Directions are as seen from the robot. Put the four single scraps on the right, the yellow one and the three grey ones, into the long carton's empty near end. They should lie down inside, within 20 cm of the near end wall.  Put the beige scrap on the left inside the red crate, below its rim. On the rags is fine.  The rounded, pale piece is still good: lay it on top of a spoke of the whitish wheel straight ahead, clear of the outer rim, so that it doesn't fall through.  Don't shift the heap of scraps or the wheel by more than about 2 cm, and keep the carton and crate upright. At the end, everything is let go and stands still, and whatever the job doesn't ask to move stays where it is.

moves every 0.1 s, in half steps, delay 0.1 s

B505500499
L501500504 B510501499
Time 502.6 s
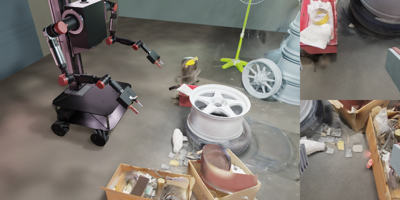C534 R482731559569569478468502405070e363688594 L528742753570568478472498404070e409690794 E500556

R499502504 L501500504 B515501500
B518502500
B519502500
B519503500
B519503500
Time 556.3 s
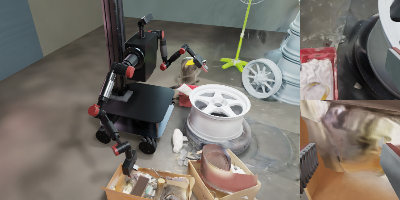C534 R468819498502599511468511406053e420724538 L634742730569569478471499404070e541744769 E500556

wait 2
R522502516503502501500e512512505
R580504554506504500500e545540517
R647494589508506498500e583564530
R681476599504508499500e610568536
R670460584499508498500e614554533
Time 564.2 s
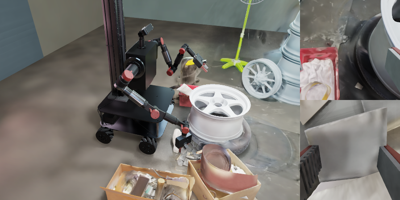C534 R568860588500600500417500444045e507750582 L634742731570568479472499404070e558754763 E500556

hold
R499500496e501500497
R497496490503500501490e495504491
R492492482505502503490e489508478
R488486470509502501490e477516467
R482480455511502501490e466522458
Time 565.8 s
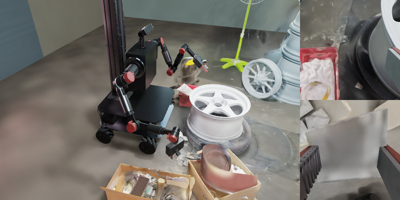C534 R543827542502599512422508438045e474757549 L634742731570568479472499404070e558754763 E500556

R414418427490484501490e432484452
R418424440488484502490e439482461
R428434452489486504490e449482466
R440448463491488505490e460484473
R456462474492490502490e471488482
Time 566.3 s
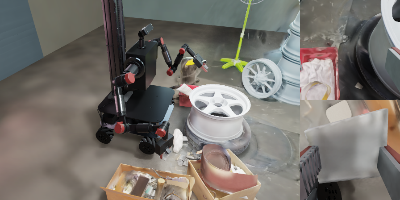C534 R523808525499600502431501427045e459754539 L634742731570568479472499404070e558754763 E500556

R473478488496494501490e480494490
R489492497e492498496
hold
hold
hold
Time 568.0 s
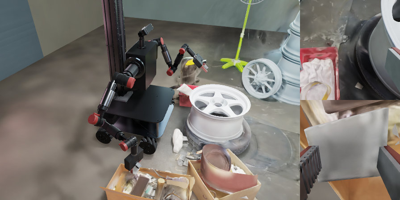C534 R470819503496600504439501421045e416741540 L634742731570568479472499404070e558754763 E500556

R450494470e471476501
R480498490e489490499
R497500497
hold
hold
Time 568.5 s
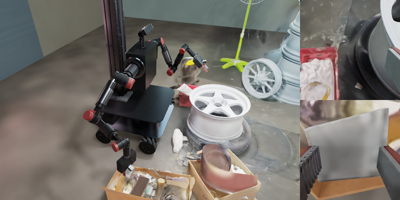C534 R461818497496600501440498420045e409736540 L634742731570568479472499404070e558754763 E500556

hold
R502514499499498498490e501502502
R503544495499492492490e498506507
R499578492500486485490e494510514
R490598489497484484490e494514521
R479600488492486488490e494514521
R471584488491490490490e493510519
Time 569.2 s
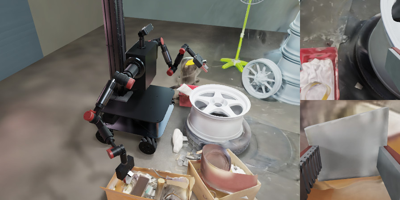C534 R460834494506600498449502414045e409738543 L634742731570568479472499404070e558754763 E500556

R476554491494494494490e495506512
R489522497e497504505
hold
hold
hold
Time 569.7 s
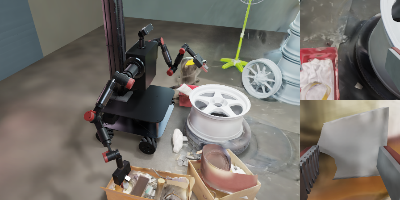C534 R456844493509599495452500412045e408739545 L634742731570568479472499404070e558754763 E500556

hold
R502500499500500500521
R500500500500500500521
R500500500500500500513
hold
hold
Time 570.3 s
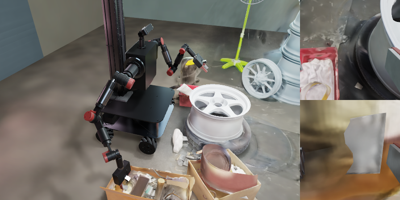C534 R456844493509599495452500412065e408739545 L634742731570568479472499404070e558754763 E500556

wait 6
R505496503501496502500e502502499
R519482507503484501500e510508499
R533466510506468500500e518514498
R542450512509456501500e528520495
R542436514511452501500e534522495
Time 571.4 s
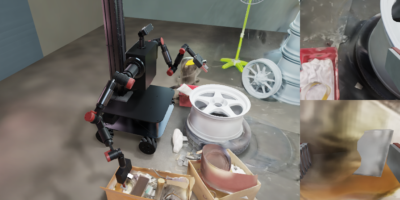C534 R460839494509600500469503405065e410741545 L634742731570568479472499404070e558754763 E500556

R536430514511450501500e536522495
R526430515510452499500e534520495
R517434513510460499500e530516497
R510448511508470499500e524512496
R506468506504482499500e515508500
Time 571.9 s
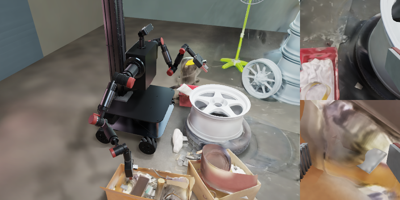C534 R467821498506599513511512401065e419745543 L634742731570568479472499404070e558754763 E500556

R501488504502494499500e504504501
hold
hold
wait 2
R521502514501490497500e509508503
R574506548503464491500e537524505
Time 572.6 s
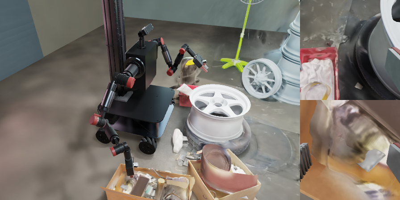C534 R468818499505599514517513402065e422747543 L634742731570568479472499404070e558754763 E500556

R637502586507436483500e570540509
R672488610507418477500e597546508
R675470611502414474500e606540508
R647464595499426477500e595528507
R595472560498452486500e566514502
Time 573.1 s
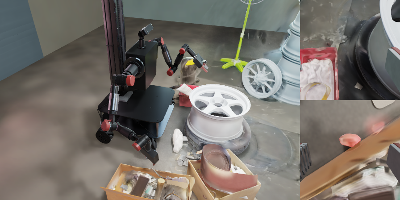C534 R505815523510597523574508434065e439755545 L634742730570568479472499404070e558754763 E500556

R538488521498482494500e527504500
R508498504
hold
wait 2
R504506499e504500499
R516522499502498499500e513502500
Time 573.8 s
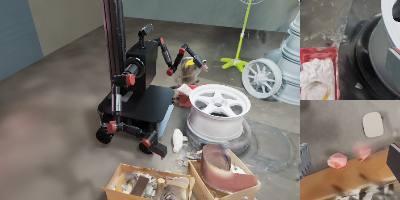C534 R514813528511597524584504446065e448757546 L634742731570568479472499404070e558754764 E500556

R534542500503494497500e524504503
R547562502505492494500e533506506
R551576503505492494500e542506506
R554586504501490496500e546504506
R551592507499488496500e551504507
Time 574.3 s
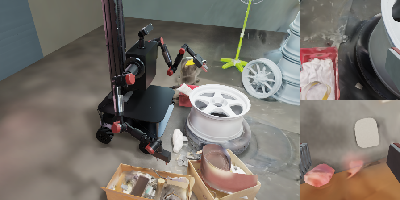C534 R523828528512595528587503451065e456758546 L634742731570568479472499404070e558754763 E500556

R542592508497486497500e551502507
R534588508496484499500e550500505
R525578507496486499500e547498504
R516564503496488499500e539496504
R509548501494490502500e528498504
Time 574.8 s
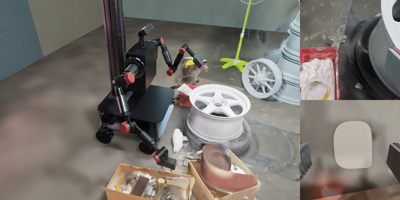C534 R532850530510596526593500463065e468758548 L634742731570568479472499404070e558754763 E500556

R505528503496494501500e518498503
R503510501e507500502
hold
hold
hold
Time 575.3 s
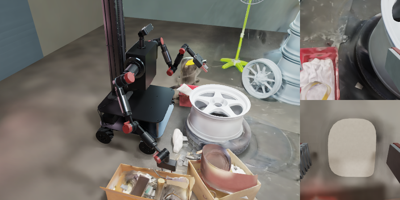C534 R533856530508597524594501467065e472757548 L634742731570568479472499404070e558754763 E500556

hold
R502512499500500500505
R502522499500502500505
R502516499
R502514499
R504516499
R504518499
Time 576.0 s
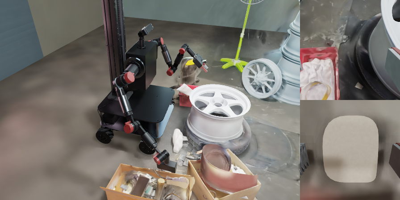C534 R533860530508597524594500466069e474757548 L634742731570568479472499404070e558754763 E500556

R502510499
R500510500
R501512502
R500510500
R502508499
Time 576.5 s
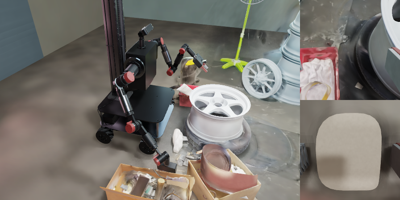C534 R533863530508597524594500466069e477756548 L634742731570568479472499404070e558754763 E500556

R500508500
R500504500
R500504500
R500502500500500500474
R500500500500502500474
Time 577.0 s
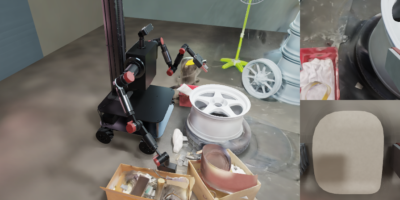C534 R533864530508597524594500466065e478755548 L634742731570568479472499404070e558754763 E500556

R500500500500502500483
R500500500500500500490
R500500500500500500490
R500502500500500500490
R500494500
R500486500
R500480500
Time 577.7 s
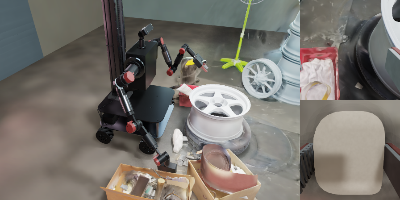C534 R534863530509597524594499466054e477756548 L634742731570568479472499404070e558754763 E500556

R498476501
R497484499
hold
hold
hold
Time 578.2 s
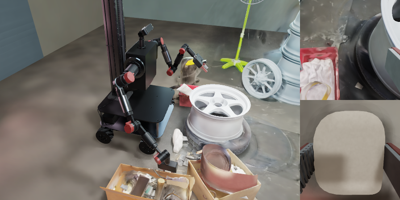C534 R535859530509597524594499467054e475757548 L634742731570568479472499404070e558754763 E500556

hold
R512486505502502499490e502500499
R540442514506506498490e505498496
R562394531510510499490e508494493
R567364546513510500490e512492490
R551360553512508505490e512492490
R528380548508506506490e512492492
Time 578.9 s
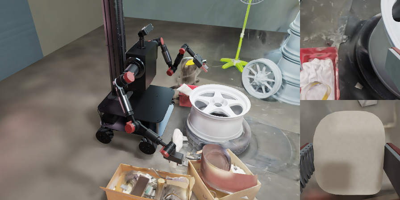C534 R546836538511595531591503459054e476756547 L634742731570568479472499404070e558754763 E500556

R510424530e505496496
R502472512e501498497
R499496503
hold
hold
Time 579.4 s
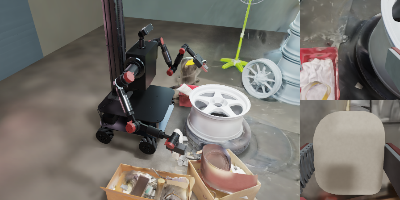C534 R549822543510594533590505457054e479754547 L634742731570568479472499404070e558754763 E500556

hold
R522488510500502500490e519498507
R581448535501508496490e560490523
R646394569503514489490e607476546
R690340600505518484490e642456568
R698294625506522481490e656430586
R679266637506522481490e649406597
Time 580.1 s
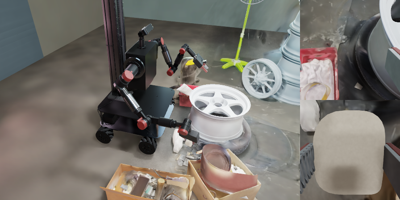C534 R579797559521592533583501445053e499747557 L634742730570568479471499404070e558754763 E500556

R643262643505520484490e629392601
R598282634506518487490e600392594
R558328607505514490490e565410578
R528396567502506493490e535444550
R509460527e512478519
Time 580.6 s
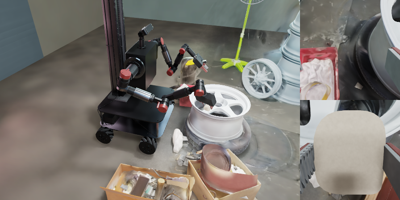C534 R608744591538587533573494432053e527724579 L634742731570568479472499404070e558754763 E500556

R501492504
hold
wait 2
R507508508501504502490e500500506
R524528528502510506490e502498518
R540550554501514508490e503496530
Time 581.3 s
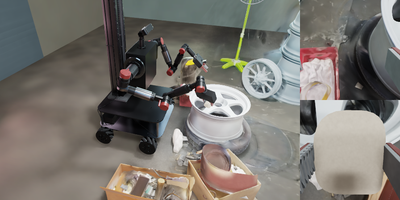C534 R610743594537587532571496430053e528721582 L634742731570568479472499404070e558754763 E500556

R550568577501518508490e503496543
R549580589499520509490e502494552
R541586594496520508490e500492552
R529580590496516506490e498494547
R519564572497512503490e498494539
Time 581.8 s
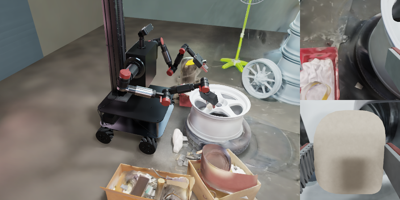C534 R621762615535590525557501418054e529720593 L634742731570569479472499404070e558754763 E500556

R510538543498506501490e497496524
R504514518e499500509
R501502504
hold
hold
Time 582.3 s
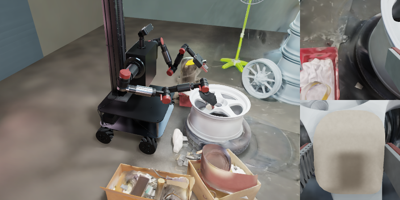C534 R622769623535591523554500416054e528719598 L634742731570569479472499404070e558754763 E500556

hold
R500500500500500500517
R500500500500500500517
R500500500500500500511
hold
hold
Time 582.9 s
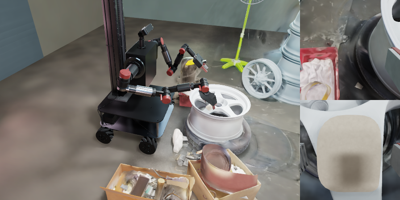C534 R623769623535591523554500416070e528719598 L634742731570569479472499404070e558754763 E500556

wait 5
R497490497
R492478496
R490474495501500497500
R492474494
R490478495
R491476497501500497500
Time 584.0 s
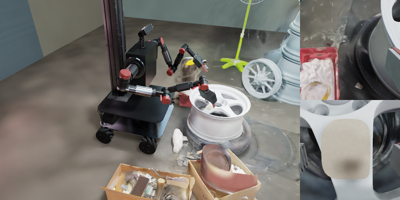C534 R621763621537590523553499415070e528720598 L634742731570569479472499404070e558754763 E500556

R492478496
R492480496
R492476494502500499500
R492474494
R490474495501500497500e496502514
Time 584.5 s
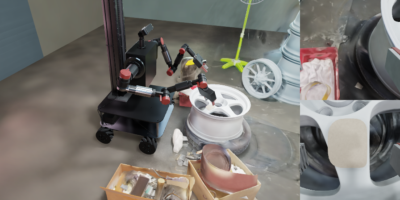C534 R619757620538589524553500415070e527721598 L634742731570569479472499404070e558754763 E500556

R490474495e496502514
R491476497
R492478496501500497500
R497488499
hold
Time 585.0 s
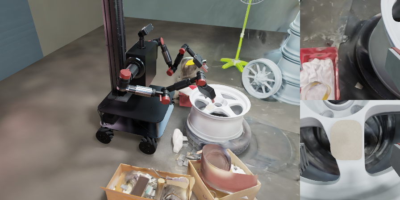C534 R617750618541588524553499415070e527721599 L634742731570569479472499404070e558754763 E500556

hold
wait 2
L500504500498498501500e498502501
L506516498495494504500e496504499
L511530494490486509500e492506496
L514546491486478515500e490508495
